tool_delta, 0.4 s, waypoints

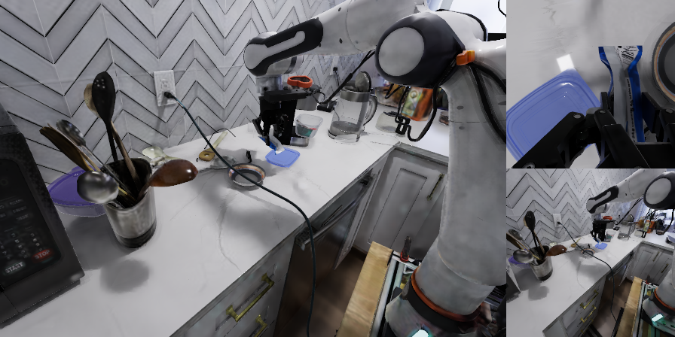R 95 367 805, 15 96 -24, -90 3 -44, 36. Camera 476, 4 52 86, 100 -7 0

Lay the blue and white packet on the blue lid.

R465449505517509440465
